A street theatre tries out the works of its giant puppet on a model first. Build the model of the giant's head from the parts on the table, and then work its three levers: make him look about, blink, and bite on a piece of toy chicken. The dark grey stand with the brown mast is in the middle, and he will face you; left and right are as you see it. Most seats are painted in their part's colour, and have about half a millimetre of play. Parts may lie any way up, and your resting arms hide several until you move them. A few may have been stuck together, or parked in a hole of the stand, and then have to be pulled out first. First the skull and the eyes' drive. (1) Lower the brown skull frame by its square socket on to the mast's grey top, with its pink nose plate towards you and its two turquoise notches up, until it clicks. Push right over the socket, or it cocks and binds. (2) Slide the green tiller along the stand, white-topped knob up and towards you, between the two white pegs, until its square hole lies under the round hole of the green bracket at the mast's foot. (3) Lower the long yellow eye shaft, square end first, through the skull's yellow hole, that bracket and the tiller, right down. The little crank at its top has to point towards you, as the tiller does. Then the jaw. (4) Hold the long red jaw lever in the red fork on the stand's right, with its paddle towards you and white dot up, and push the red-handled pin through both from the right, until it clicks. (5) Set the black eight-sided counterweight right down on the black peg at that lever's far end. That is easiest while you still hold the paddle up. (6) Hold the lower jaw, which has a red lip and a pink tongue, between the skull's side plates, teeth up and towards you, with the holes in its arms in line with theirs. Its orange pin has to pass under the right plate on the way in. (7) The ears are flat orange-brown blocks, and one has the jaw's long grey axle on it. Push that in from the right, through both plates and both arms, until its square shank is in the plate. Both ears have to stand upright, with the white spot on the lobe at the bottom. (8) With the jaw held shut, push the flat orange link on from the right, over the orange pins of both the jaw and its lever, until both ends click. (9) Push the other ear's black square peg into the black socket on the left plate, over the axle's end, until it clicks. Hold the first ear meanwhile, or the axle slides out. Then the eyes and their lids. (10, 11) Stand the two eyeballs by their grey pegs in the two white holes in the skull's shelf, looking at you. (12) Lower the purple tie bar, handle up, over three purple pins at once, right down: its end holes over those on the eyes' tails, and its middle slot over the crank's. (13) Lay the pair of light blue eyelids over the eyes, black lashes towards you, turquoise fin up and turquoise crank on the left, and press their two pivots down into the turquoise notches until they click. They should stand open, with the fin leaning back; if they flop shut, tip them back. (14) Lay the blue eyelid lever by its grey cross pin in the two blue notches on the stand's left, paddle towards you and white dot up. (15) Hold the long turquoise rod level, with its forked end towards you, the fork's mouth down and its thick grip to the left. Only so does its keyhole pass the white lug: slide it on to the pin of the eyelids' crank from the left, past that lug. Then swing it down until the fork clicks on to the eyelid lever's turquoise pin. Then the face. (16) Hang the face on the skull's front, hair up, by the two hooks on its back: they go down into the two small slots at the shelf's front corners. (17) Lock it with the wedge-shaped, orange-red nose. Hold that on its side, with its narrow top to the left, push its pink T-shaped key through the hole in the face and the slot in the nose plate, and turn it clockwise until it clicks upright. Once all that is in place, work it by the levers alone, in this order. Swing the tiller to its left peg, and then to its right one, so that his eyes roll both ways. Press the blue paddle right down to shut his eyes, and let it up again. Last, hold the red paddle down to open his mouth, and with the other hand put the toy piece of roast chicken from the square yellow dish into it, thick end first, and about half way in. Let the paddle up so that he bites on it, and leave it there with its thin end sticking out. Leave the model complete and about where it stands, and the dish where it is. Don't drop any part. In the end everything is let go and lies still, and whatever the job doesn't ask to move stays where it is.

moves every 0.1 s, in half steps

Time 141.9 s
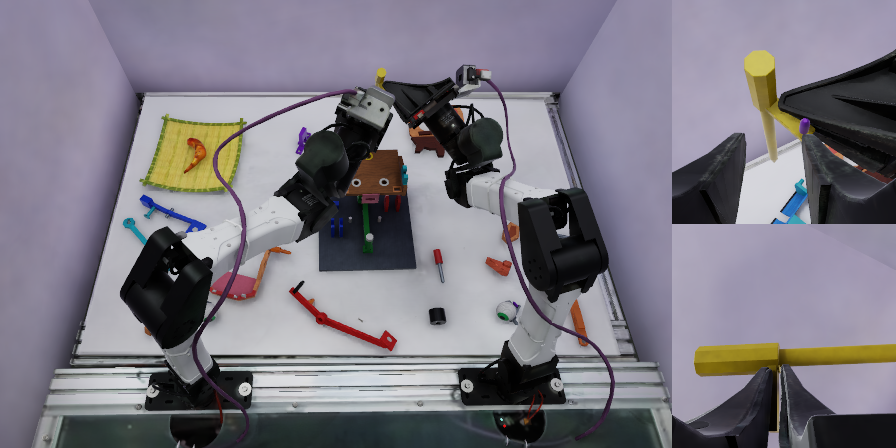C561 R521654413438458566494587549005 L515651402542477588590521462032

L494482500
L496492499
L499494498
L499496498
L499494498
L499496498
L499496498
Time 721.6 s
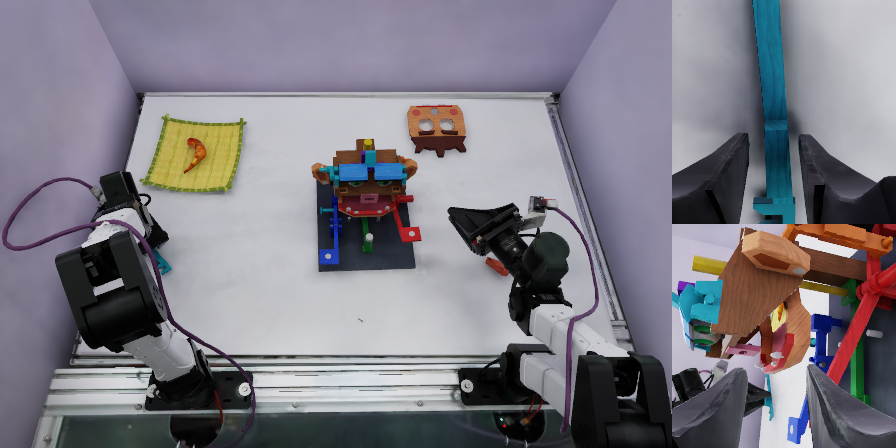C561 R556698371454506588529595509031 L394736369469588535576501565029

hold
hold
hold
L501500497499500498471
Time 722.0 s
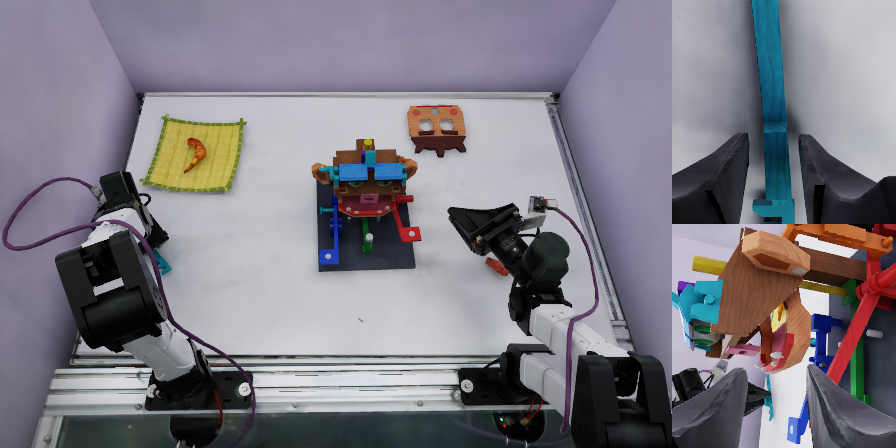C561 R556698371454506588529595509031 L394736369469588535576501565025

L501500497499500498471
L501500497499500498481
L499500498500500500490
L499500498500500500490
L499500498498500501490
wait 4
R490514491505486479492 L505482490495502498490
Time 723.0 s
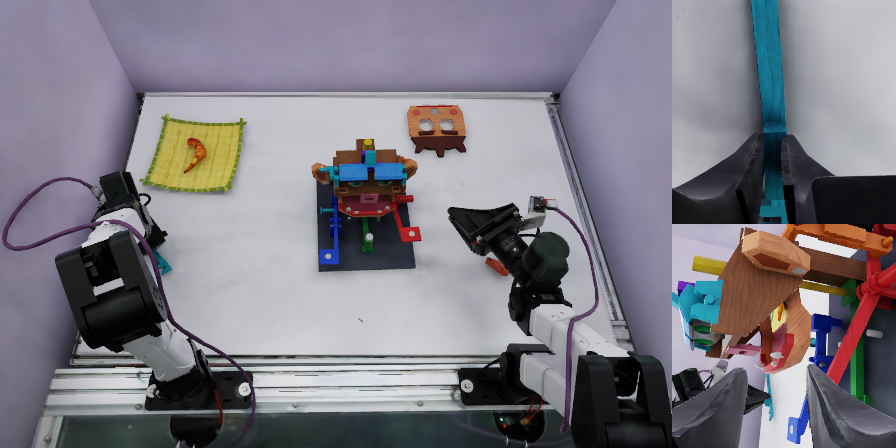C561 R556698371453506588530595510031 L394736369469588535576501565012

R481528481508472457492 L510464481492504494490
R474518475522458437494 L527448480487518494490
R470496477533446426500 L545432482484532491490
R474460480553440422500 L578410499487556492490
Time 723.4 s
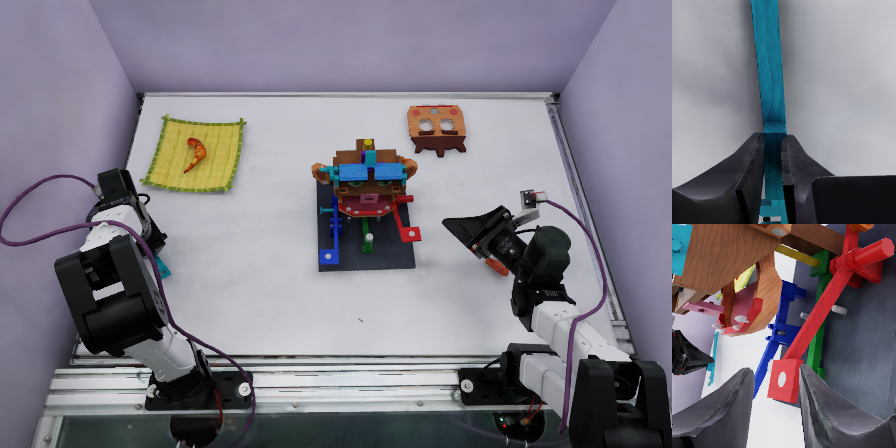C561 R554702368444513582547586519024 L396734365473591530579503562012

R477444478563438422500 L607392515490578491490
R475448471568438424500 L637382515492594490490
R471452468572438428500 L646378503492600488490
R462462471578438432500 L646384480494600489490
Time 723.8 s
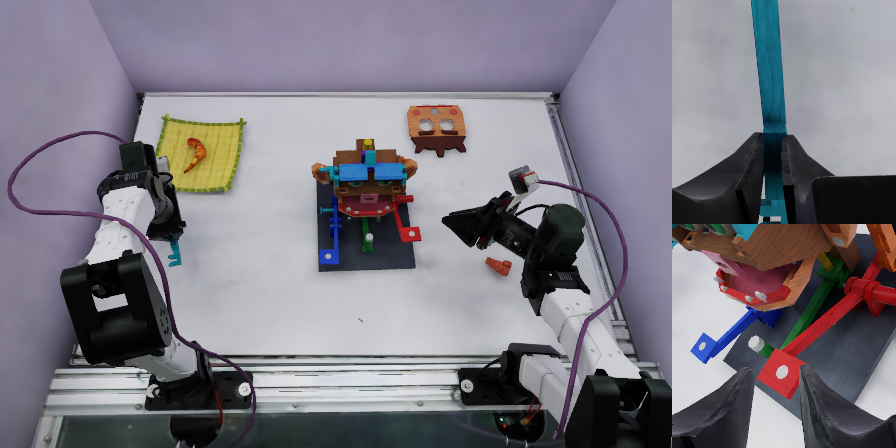C561 R551693366428512568563552557024 L411720368489594533596502527012

R452470473581438437500 L644388463494598489490
R437484474586436444500 L644398440496596489490
R427492475587434447500 L644402427498596488490
R419500476590436455500 L638412410502594487490
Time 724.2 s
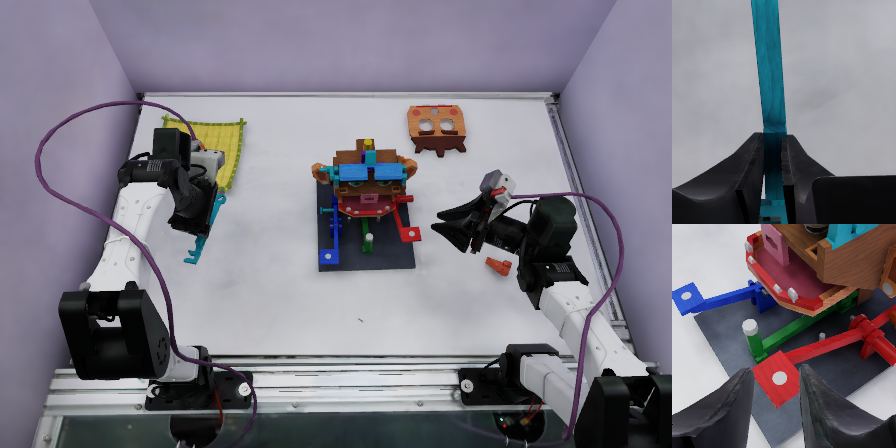C561 R544692362414512550551507586024 L432707364508595531598498480012

R415502475594436460500 L633420397503594484490
R408500469599436467500 L623430380503594484490
R407498465602436472500 L616436367504594482490
R406496457604438482500 L601446355506600481490
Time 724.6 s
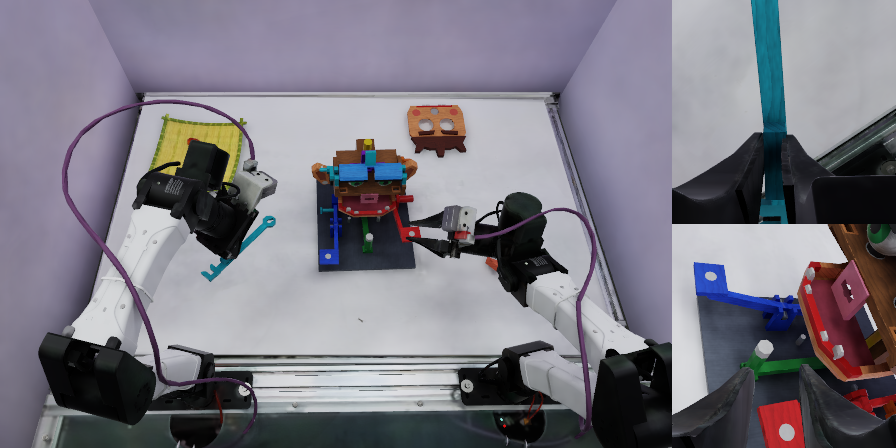C561 R530695357404514523515458589024 L453696346529593524574494433012

R408496450604438488500 L592454348505606479490
R409496441604438494500 L577470360505610479490
R411502430604438499500 L568486376501614480490
R415510418595438504500 L559504415500604481490
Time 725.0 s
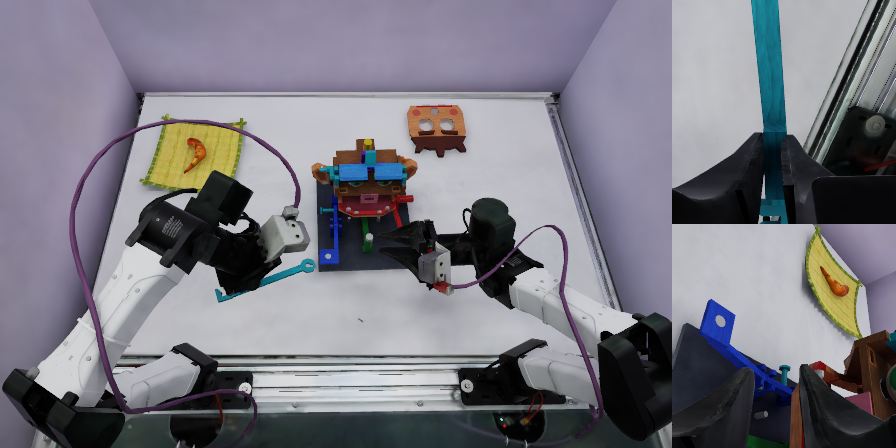C561 R516695348401513498489420559024 L464691329545589509529495404012

R420514408588440509500 L555512446498594482490
R432514405576444511500 L551516477500580481490
R441512406569448514500 L550516493499570479490
R458508426552458513500 L547516500499560479490
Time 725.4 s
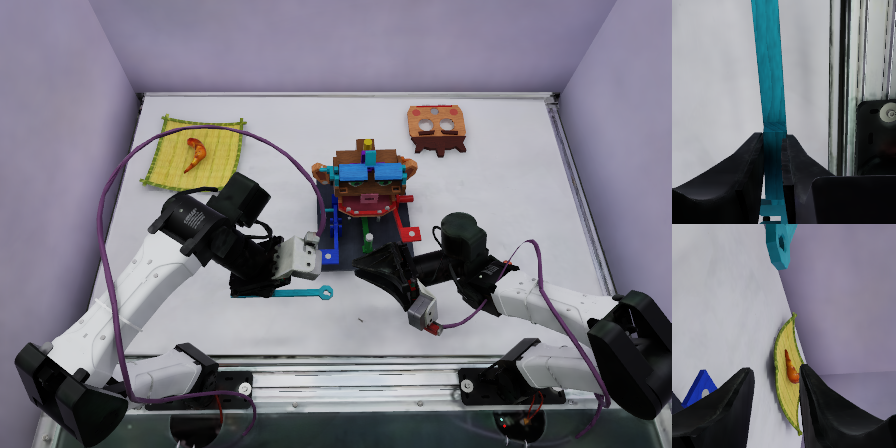C561 R505697336404514477481404521024 L470694327549586491493494400012

R470510441538468510500 L546512505500554477490
R484510461519480506500 L543510508502546476490
R492508473510486503500 L541508513502540476490
R495508480501490502500 L540506516501534474490
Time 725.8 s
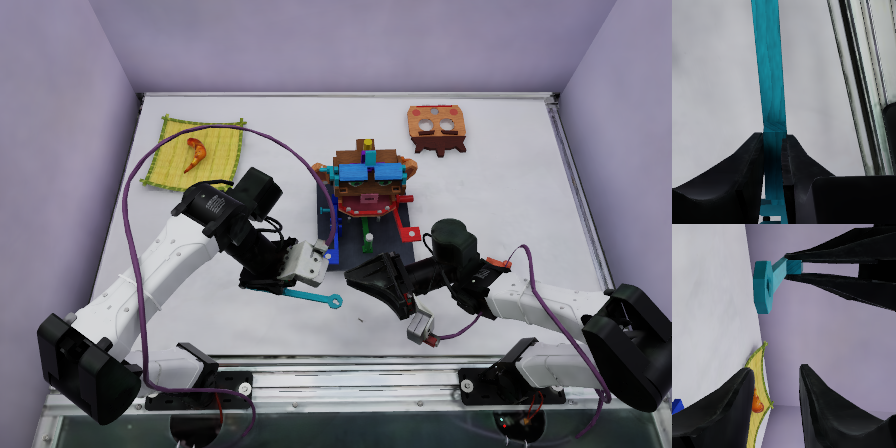C561 R503697332405514471484401506024 L475698329551584481472495404012

R496510484497492499500 L540504516501532474490
R496512484495492498500 L537504514501528474490
R498512484492492496500 L534502513500524477490
R499512485492494496500 L528496507500516481490
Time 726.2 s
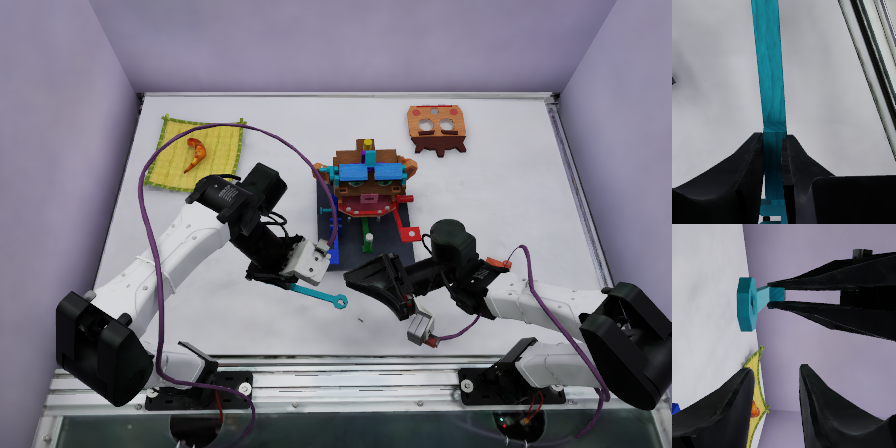C561 R502697331406513469485401505024 L478701333554581475460498408012

R500508489494496496500 L521490499498510484490
R500508494495498498500 L517484494499506485490
R501506497 L514482493498504488490
R502504499 L514484493498502488490
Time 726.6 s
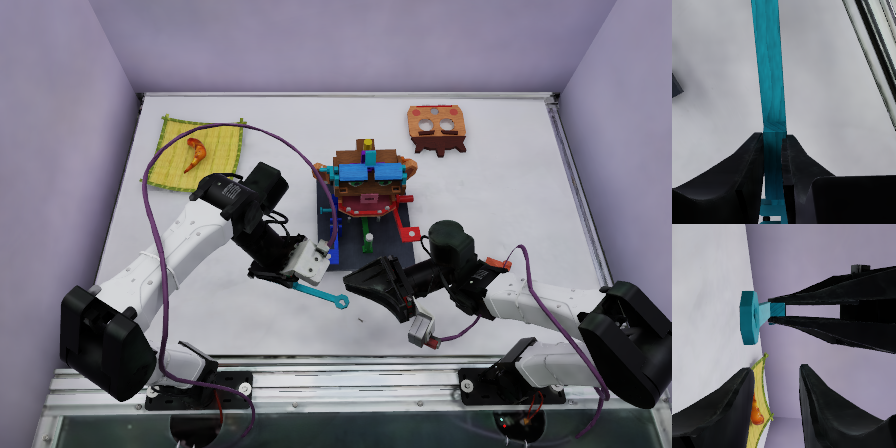C561 R502698330407513467484401506024 L478702333554580474457499410012

L514484491496502489490
L512484492497502491490
L509488495497500492490
L503490497
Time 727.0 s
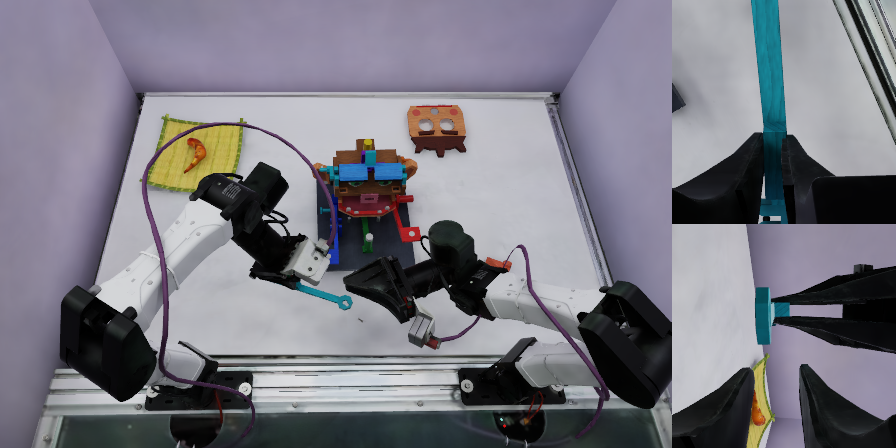C561 R502698329407513467484402506024 L480701332557577472457499410012

L501492497
L498494501
L498494501
L498496501
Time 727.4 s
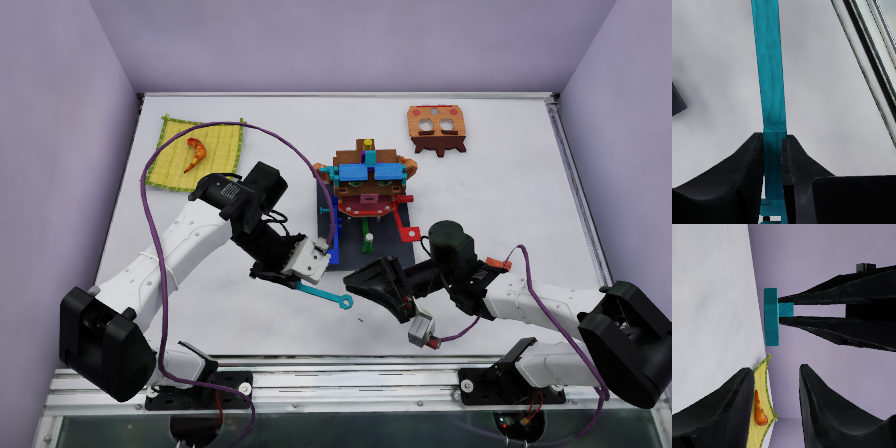C561 R502698329407513467483402507024 L480700332559576472457500410012

L499496503
hold
hold
hold
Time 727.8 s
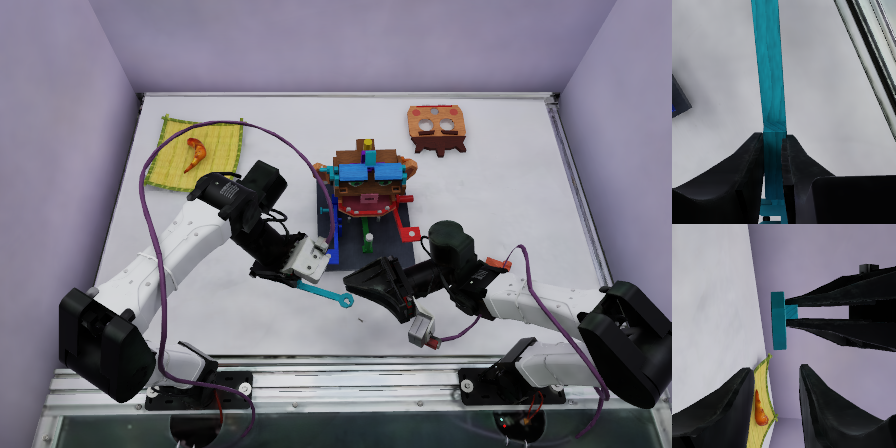C561 R502698329407513467483402507024 L481699333559576473457501410012

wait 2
R483498495501502497500
R471498489
R469498492
R470498498502506499500
R469496509503508501500
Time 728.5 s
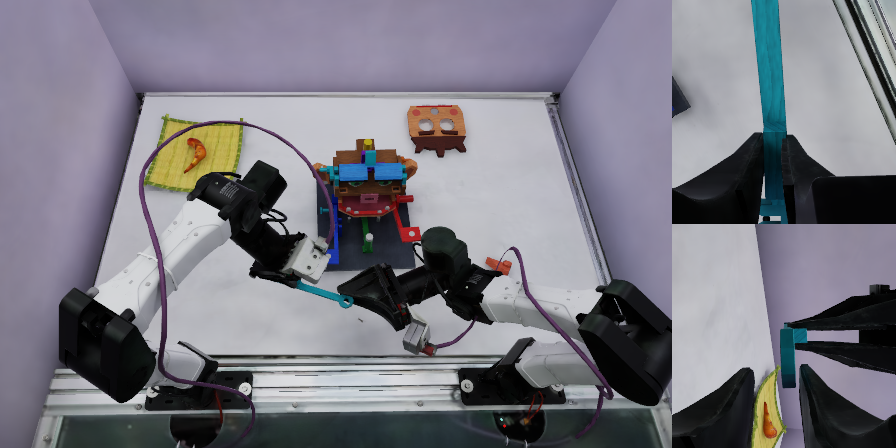C561 R499699326408515465480402509024 L480699333559576473457501410012

R472492512505508502500
R472490510506506504500
R472490512506506504500
R470488511506506504500
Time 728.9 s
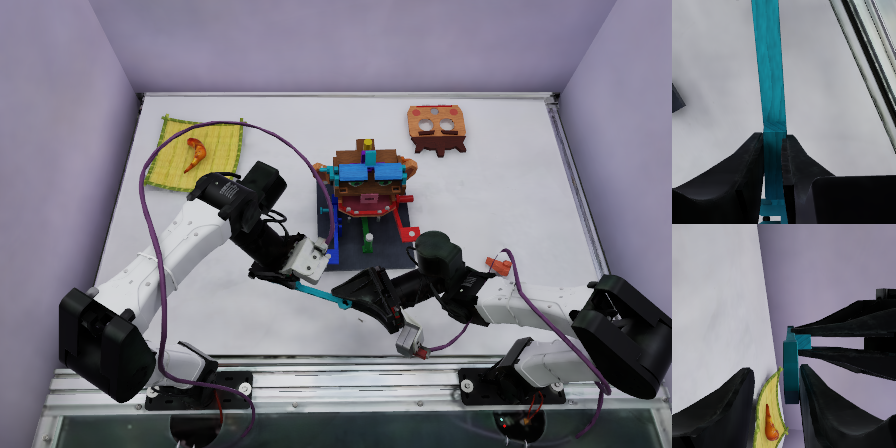C561 R497700325408516465480402509024 L480700332558577472457499410012

R470490506503504503500
R470490506503504503500 L503500503
R470490506 L505500502
R475488507 L505500502
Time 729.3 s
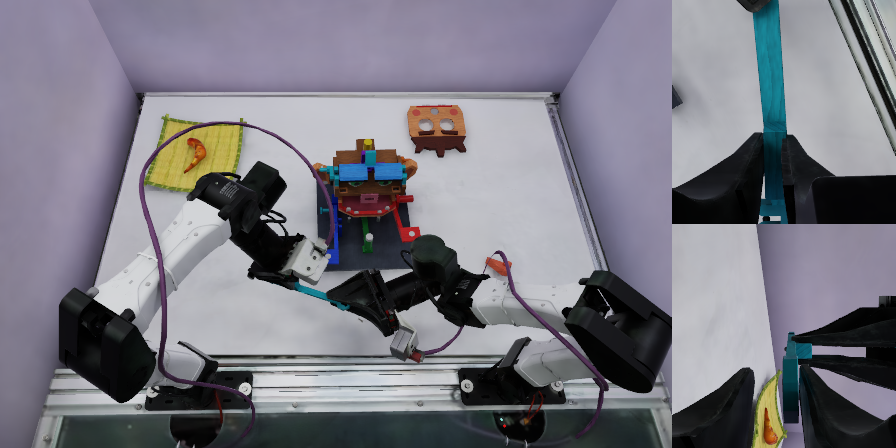C561 R495701324407516466480402508024 L479700332557577472457499410012

R478488510 L505500502
R483486512 L505500502
R483486512 L505500502
R485486512 L505500502
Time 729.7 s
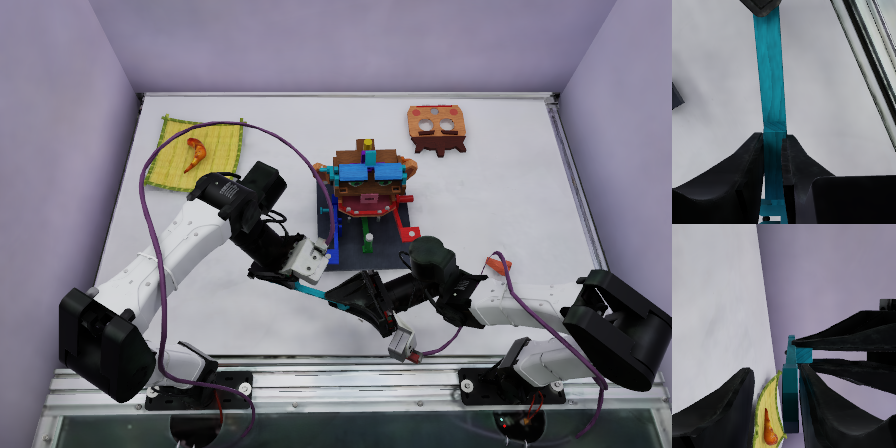C561 R494701324407516466480402508024 L480700332557577472457500410012

R485486512 L504500501
R487486511
R491488510 L501500496
R494490508 L498502494
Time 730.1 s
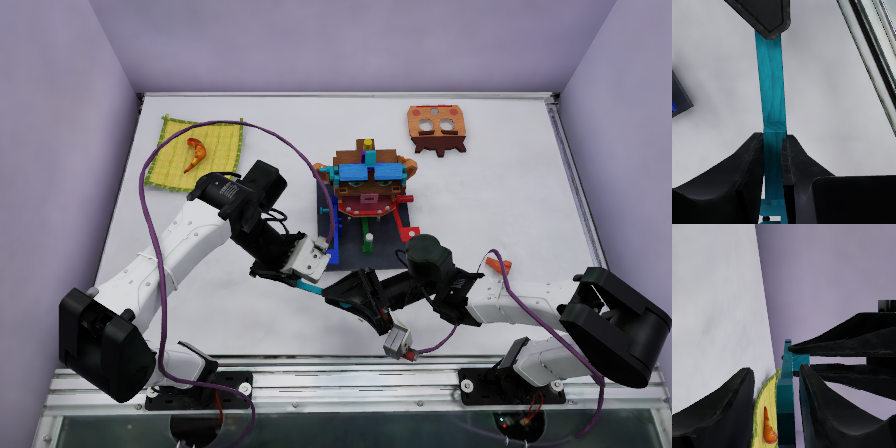C561 R493700325407516467480402509024 L481699333559576473457501410012

R497492503 L496502495
R499492503 L496502495
R500492500 L496502495
R500494500 L496502495
R500494500 L496502495
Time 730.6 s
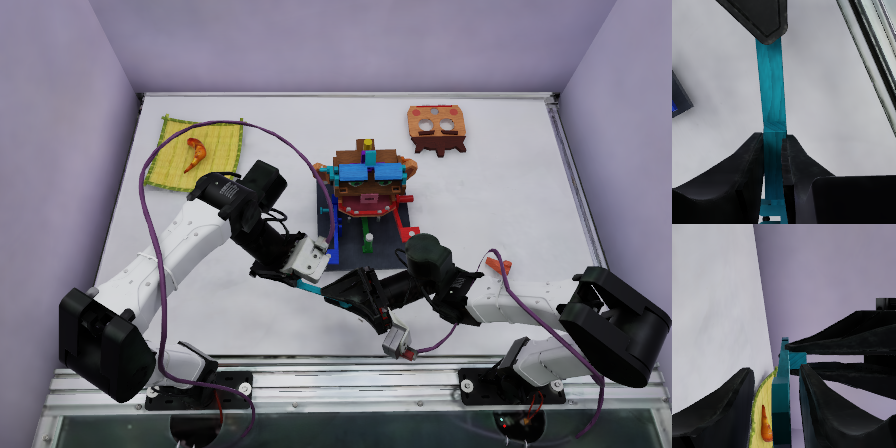C561 R492700325407516467481402508024 L481699333559576473457501410012

R500496500 L497502497
hold
hold
hold
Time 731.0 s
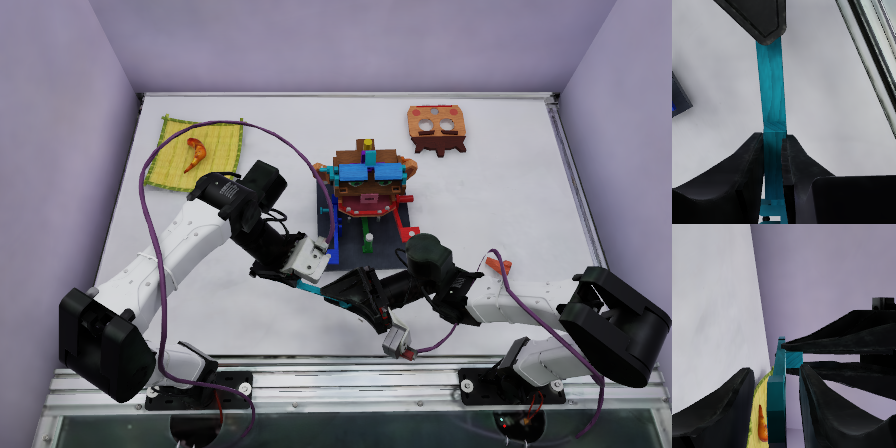C561 R492700325407515467481402508024 L480699333559576473457501410012

R502500499500500500476
R502500499500500500476
R502500499500500500485
R502504499499500498495
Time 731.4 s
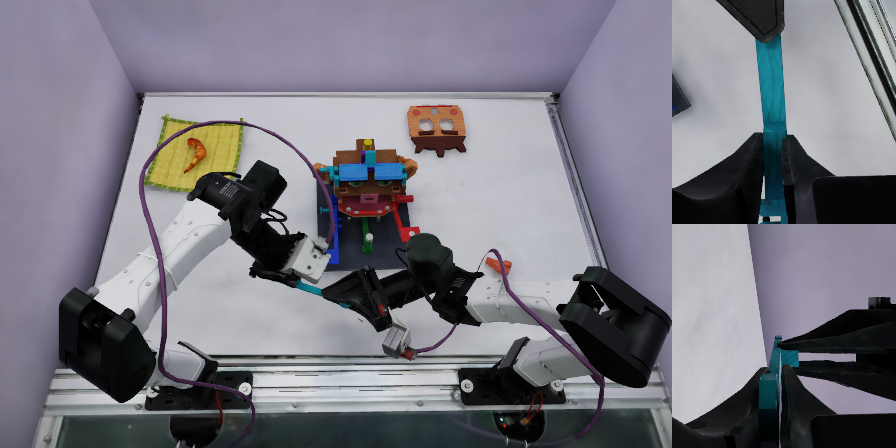C561 R492699325407515467482402507005 L480700333559576473457501410012

R502504499499500498495
R502504499499500498495
R502504499
R501504497
R502504499
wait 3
L500500500501500502514
L500500500501500502511
L500500500501500502510
hold
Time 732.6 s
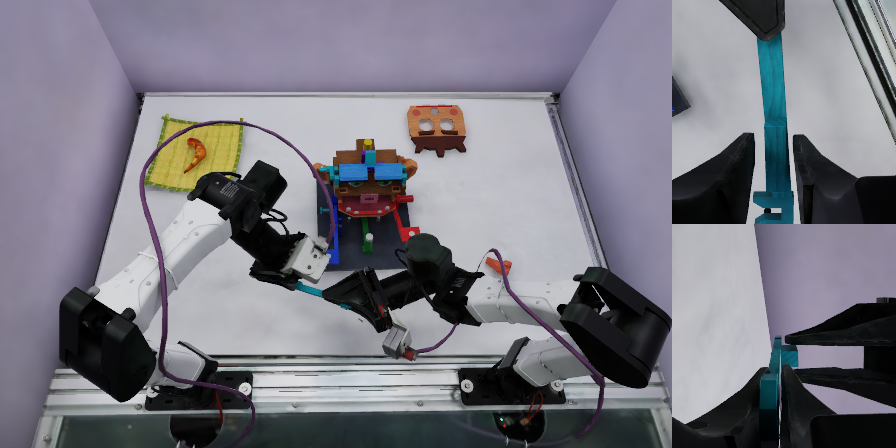C561 R492700325407516467480402508005 L480700333559576472457500410023

R500494500
R500494500
R500494500
R500494500
R498496501
R498496501
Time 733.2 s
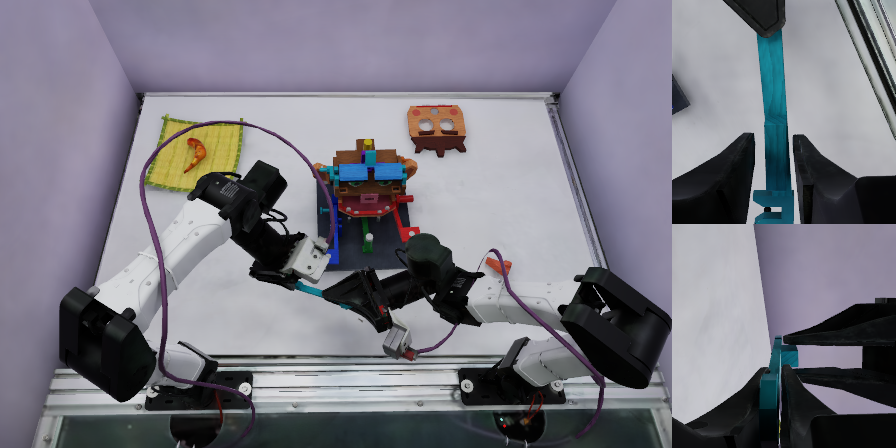C561 R493700325407516467480402508005 L480700333558577473457501410023

hold
hold
hold
hold
L497496499
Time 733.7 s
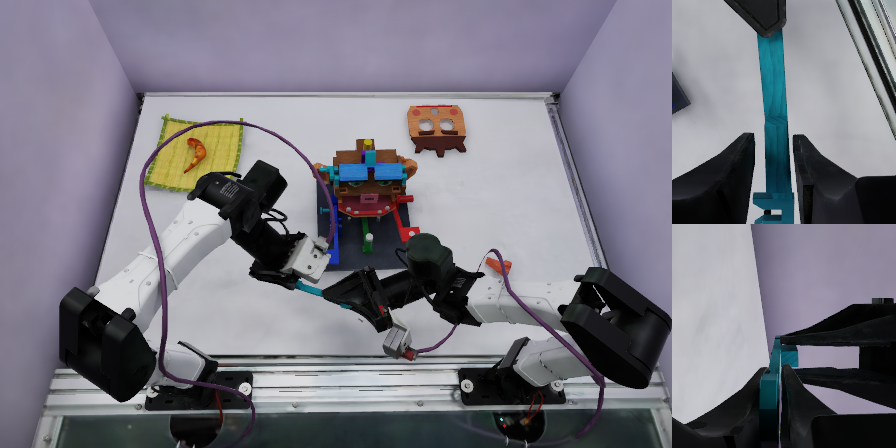C561 R492699325407515467481402507005 L480700333558577473457501410023

L492496496498502501500
L490492497
L489490500
L490490501
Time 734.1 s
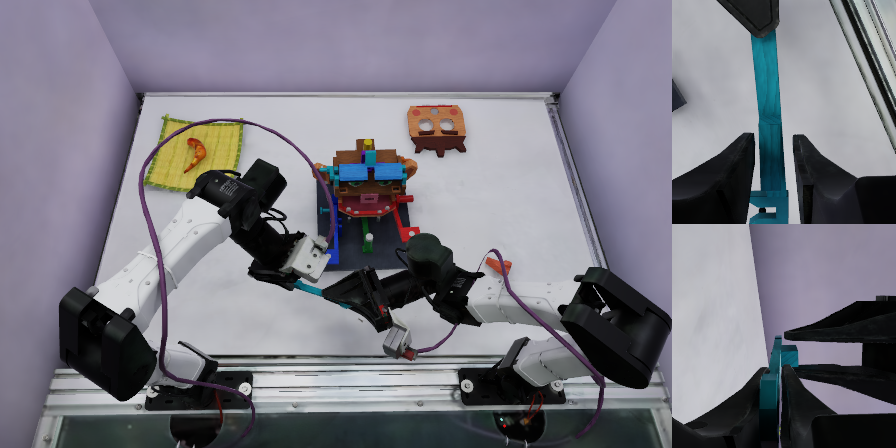C561 R492699325407515467482402507006 L480698332558577472457499410023

L489492504
L488492502
L487492498499504498500
L480482503
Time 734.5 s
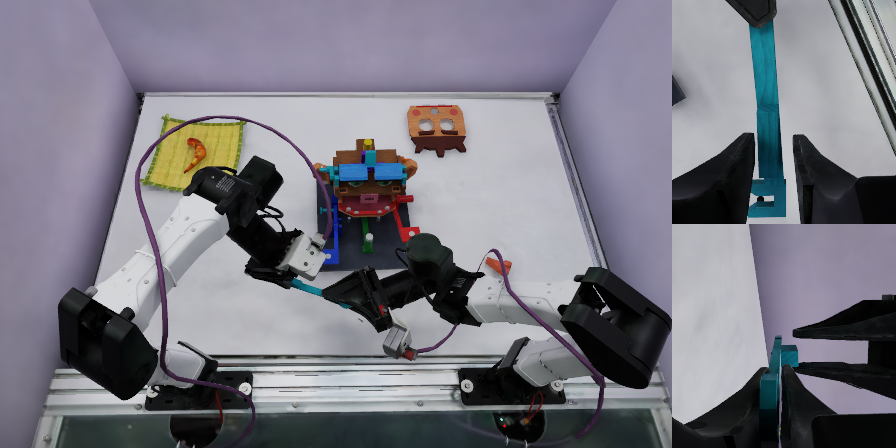C561 R492699325407515467482402507006 L478697333557577472457499410023

L475472507
L474466516501502497500
L474466516501502496500
L479478507
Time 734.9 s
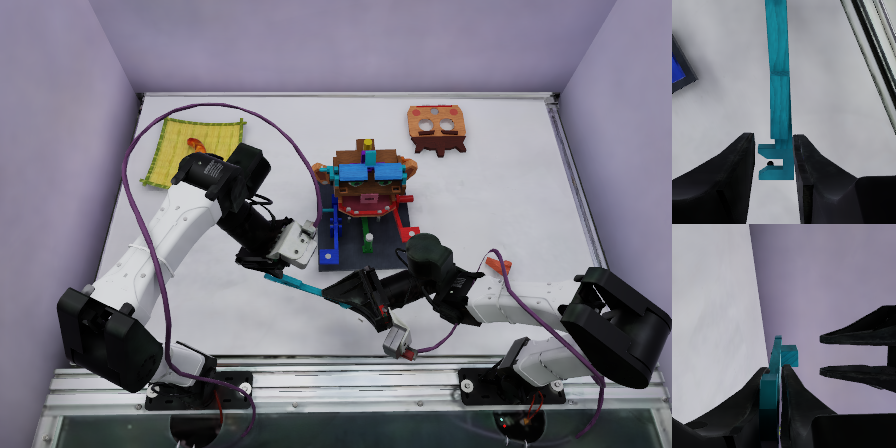C561 R492699325407515467482402507006 L475692336558577474458500409023

L487490500
L495498493
L500498494
L501498496
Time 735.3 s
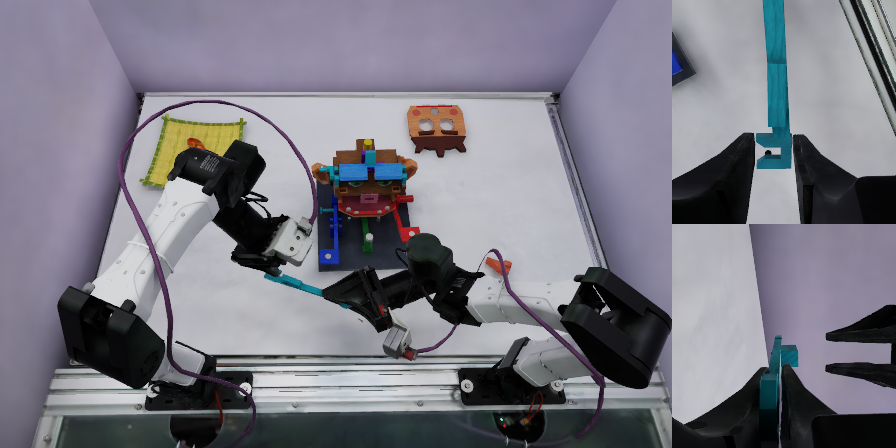C561 R492699325407515467481402507006 L474691336558577473458499409023

hold
hold
hold
hold
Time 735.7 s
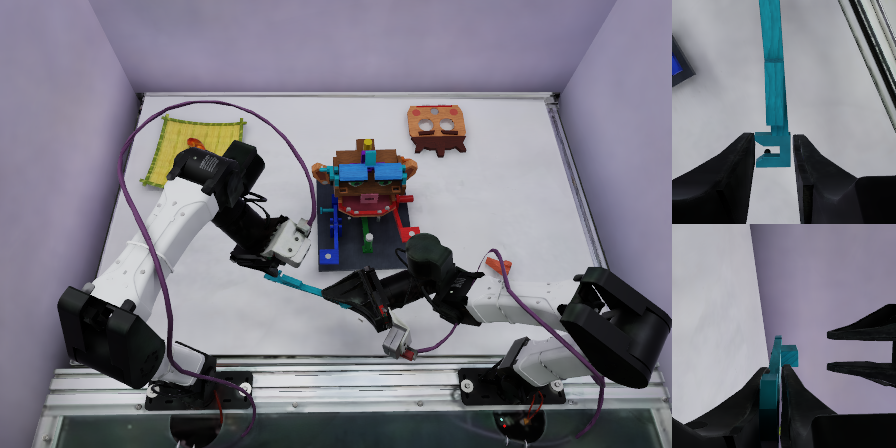C561 R492699325407515467481402507006 L473691336558577472456500410023

hold
hold
hold
hold
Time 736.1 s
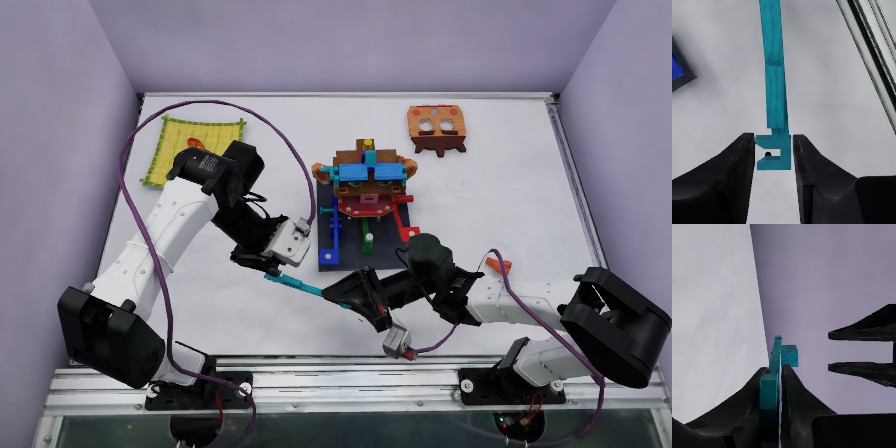C561 R492699325407515467481402507006 L474691336558576472456500410023

hold
hold
R504486524487518498495 L514482514511506494514
R507472550475536496495 L527462528523514487514
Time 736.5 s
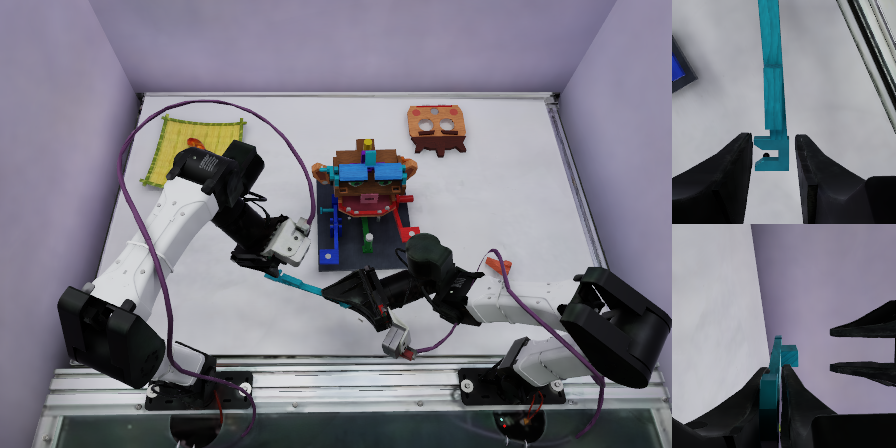C561 R492700326406516470481402509006 L474690336559576472456502410030

R520440574465552502495 L550422550542524476511
R530406585462562512495 L567390563557532469500
R539386586459566521495 L574376558562536465500
R542382583456568526495 L573376548560536466500
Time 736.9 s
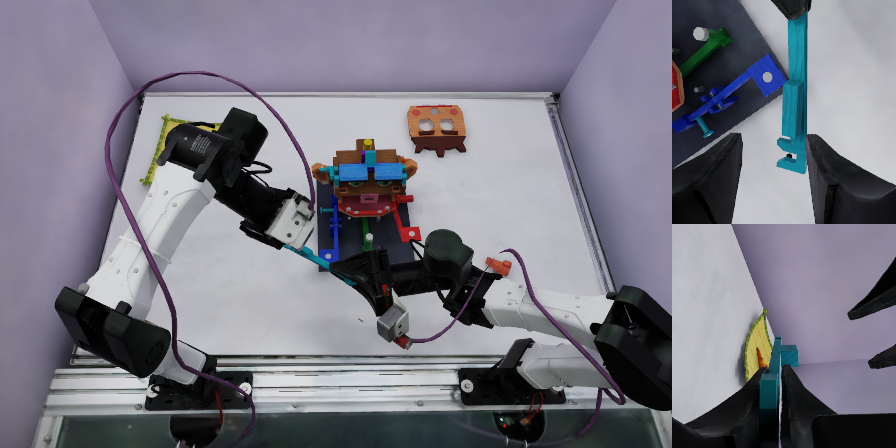C561 R496688335401508492491404526006 L482674346567573485448531420036

R539392567454562531495 L556404531546530473500
R537400557453558536495 L543428519536524481500
R527414535454548538495 L528462507521516488500
R519418519457542541495 L517482500511510494500
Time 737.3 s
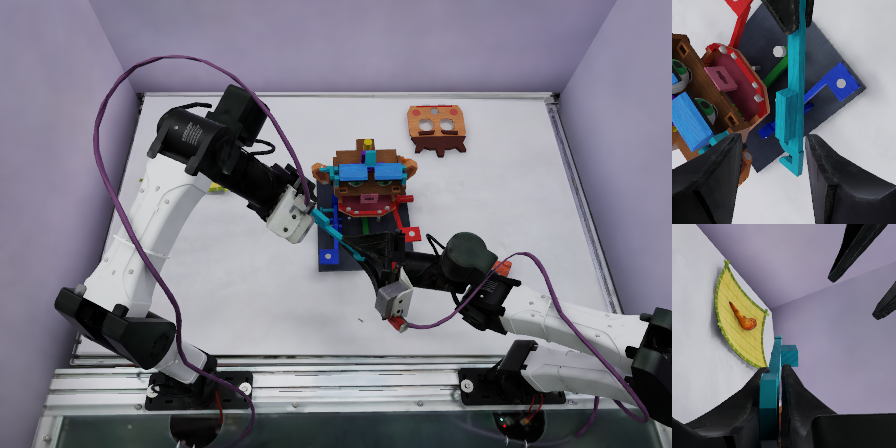C561 R500676341402496517511410543005 L487664350572568489445548432036

R515424505464534541495 L512492498508506497500
R513426502468530541495 L510494499506506498500
R515428501472526540495 L510494499506504498500
R515432501474524539495 L510494499506504498500
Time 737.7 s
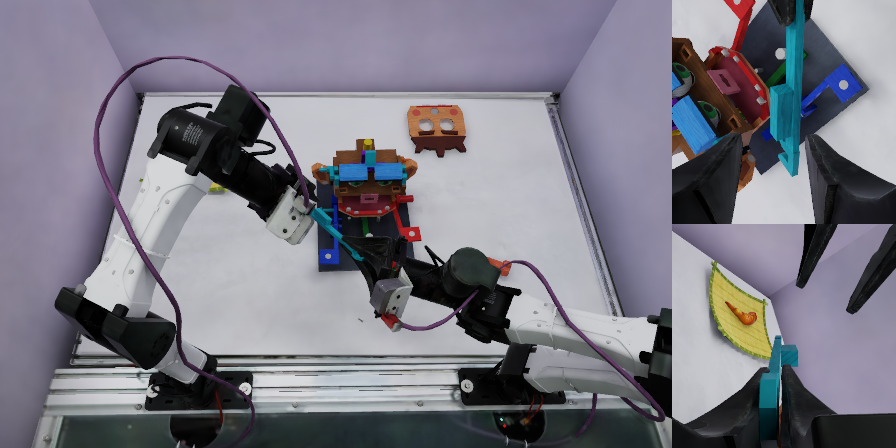C561 R499672339405489528525419553005 L488663349573568489444549433036

R516436498476522539495 L510494499
R518436498476522540495 L507494502
R520436495476518540495 L503494503
R521438493478518540495 L502494506
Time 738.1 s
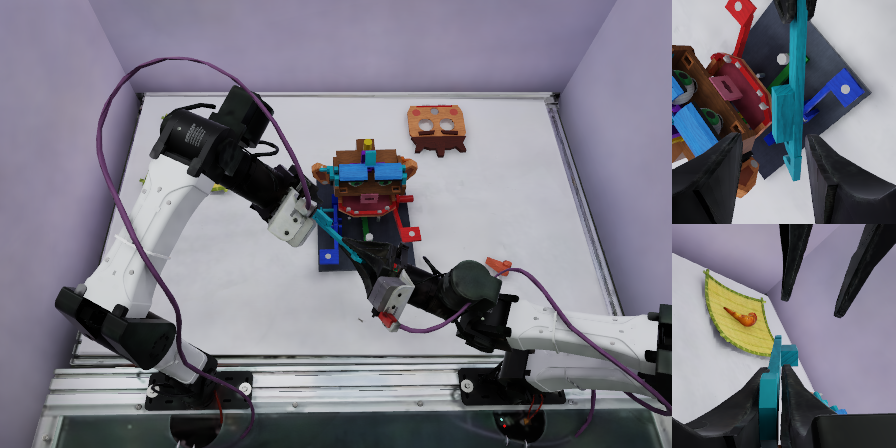C561 R499668337409482538538429559005 L489663349573568488443550434036

R523440492477516538495 L499496504
R524444489476514539495 L499496503
R524448489477512536495
R522450490479510535495
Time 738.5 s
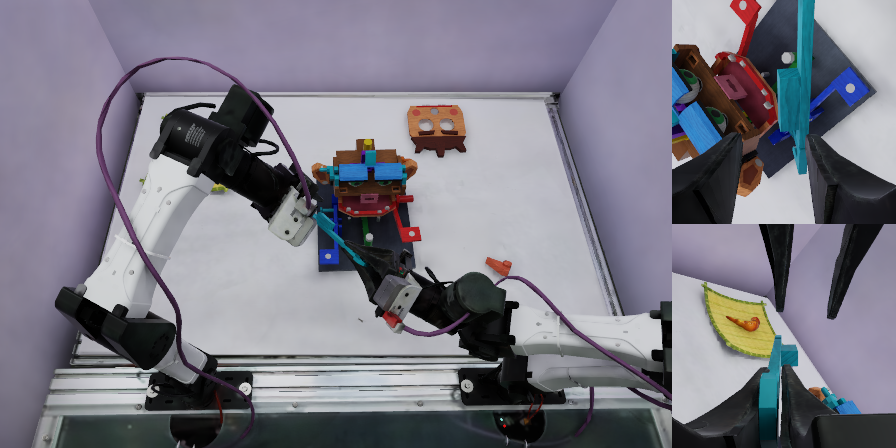C561 R500665334413478543547438563005 L489663349573567489443551435036

R520458495485508529495
R517462500491506522495
R517466505494504519495
R514468503495502517495
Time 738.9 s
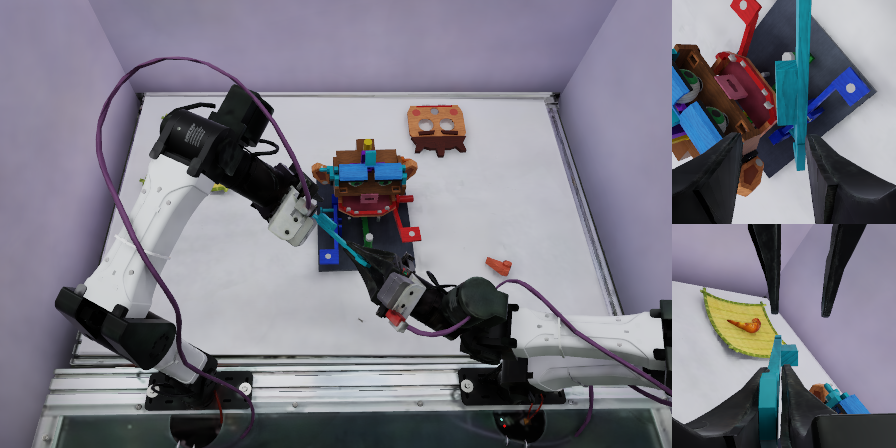C561 R501664334415476547552444564005 L489663349573567489443551435036

R513468500497502516495
R513468500497502516495
R511470500498502513495
R506478500500500511495
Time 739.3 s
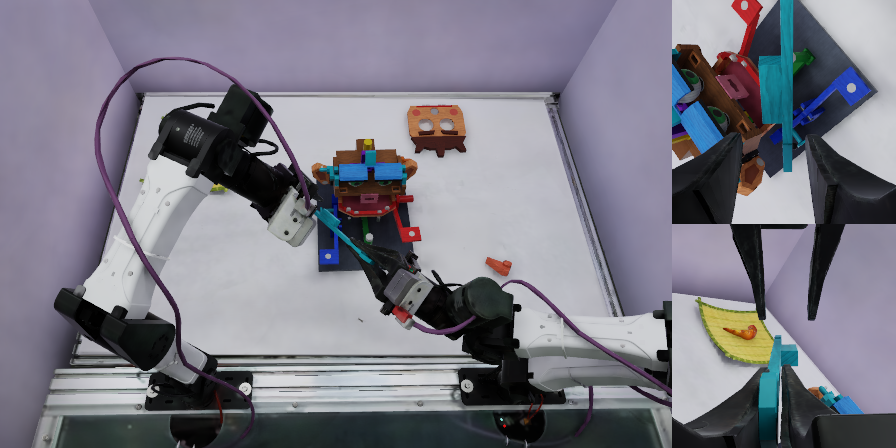C561 R502661334417472548556447564006 L489663349573567489444551435036

R502488499
R499494498
hold
hold
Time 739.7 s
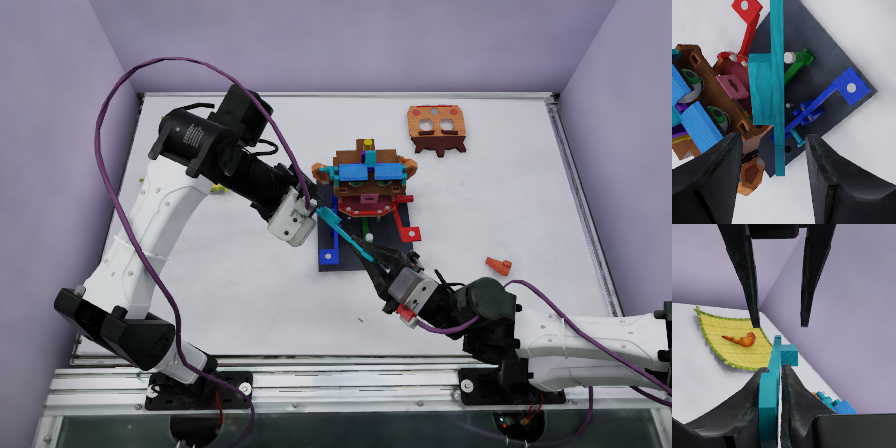C561 R502660334418469548557449564006 L489663349573567489444551435036

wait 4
R497504499
R498504501
R498504501
R498504501
R498504501
R498504501
R498504501
R498504501
R498504501
R498504501 L514508503
L528512507502498499500
L529514509
L528522507
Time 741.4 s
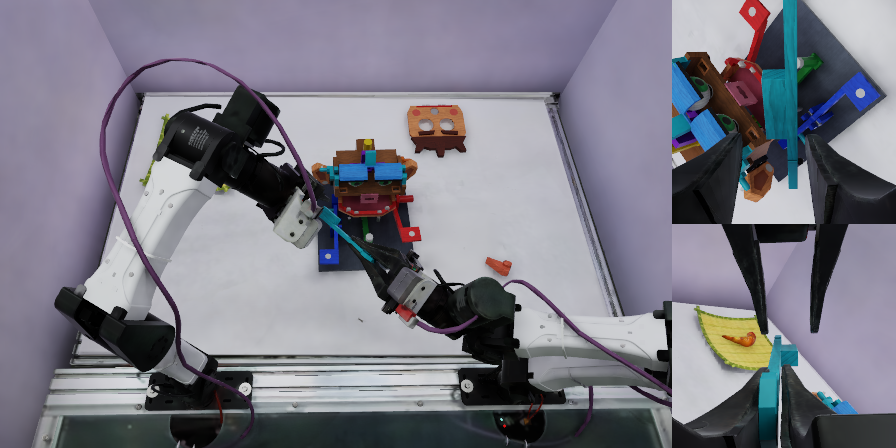C561 R502660334418470548557449565006 L492662349574567490443553437036

L523530505
L518528502
L517526500
L518524502
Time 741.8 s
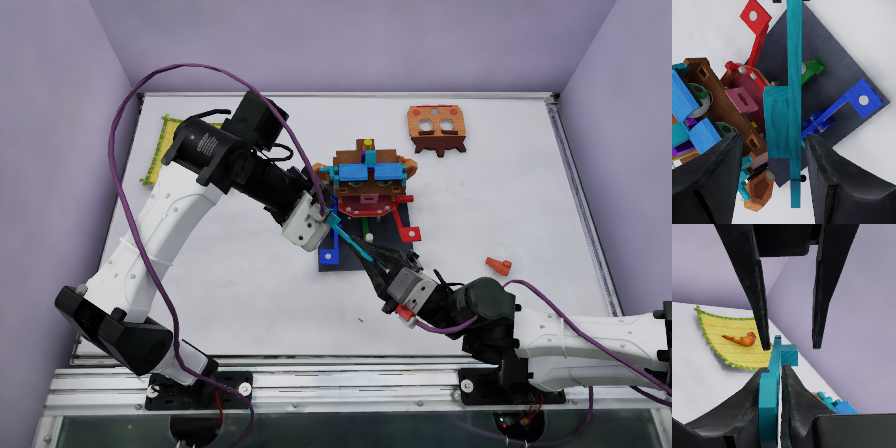C561 R502660334418470548557449565006 L494664349574567490444553437036

L517528500
L516528498497498503500
L516530498
L515528499495498504500
